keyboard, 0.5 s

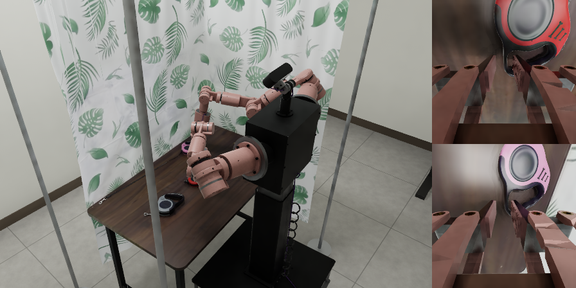R -100 1225 1846, -15 98 9, -88 -17 45, 21. L -59 1250 1560, 13 97 19, -84 0 54, 24. Camera 1295, 0 56 83, 100 0 0

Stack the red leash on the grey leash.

L> d1 f8 w1 x1
